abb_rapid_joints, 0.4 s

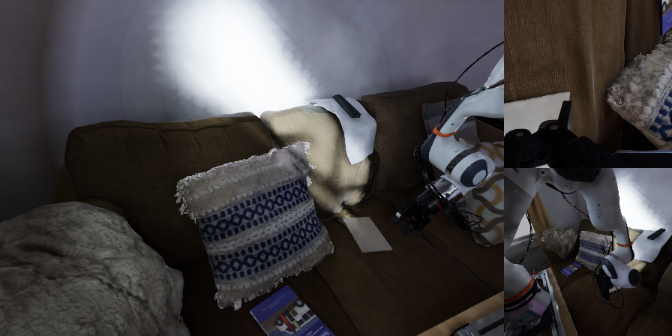R joints -9 49 -7 -125 76 129 -78, 421 7 311, 4 70 -72, 12 71 70, 86. Camera -15 762 994, 76 -33 -56, -36 -93 7
MoveAbsJ [-8.6,48.5,-6.8,-124.7,75.6,129.1,-78.4], vmax, fine, tool0;
g_MoveTo 85.8;

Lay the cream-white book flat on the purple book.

MoveAbsJ [-12.3,54.3,-9.6,-112.6,75.2,128.7,-74.2], vmax, fine, tool0;
